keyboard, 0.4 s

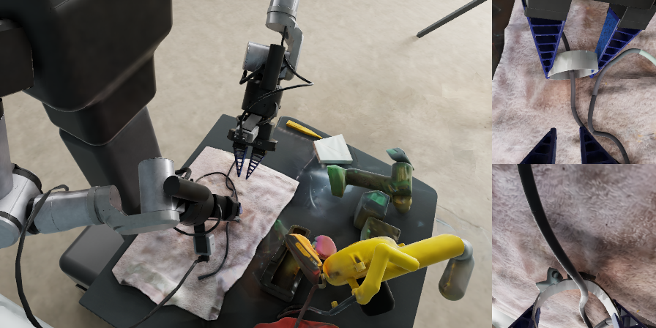R -39 768 447, 43 85 30, -90 37 23, 52. L -8 707 518, -25 73 -64, -93 -1 36, 19. Camera 804, 0 79 62, 100 0 0

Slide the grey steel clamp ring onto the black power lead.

R> f1 w2 i1 e1 j1 x41 L> d7 r11 w14
